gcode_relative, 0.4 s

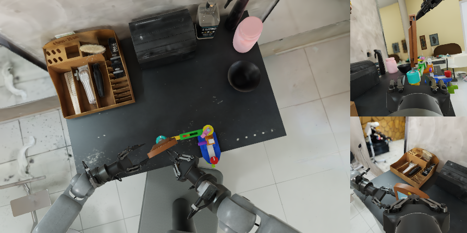R 402 130 303, 42 67 -62, 88 -45 11, 3. L 386 219 124, 60 -80 -1, -79 -59 -18, 59. Camera 421 114 1150, 12 1 -99, 14 -99 1

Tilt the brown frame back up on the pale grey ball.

T1 G91 G1 X2.5 Y-1.2 Z-0.6
T2 G91 G1 X0.0 Y0.0 Z0.0 A0.0 B0.0 C0.0 S59.6
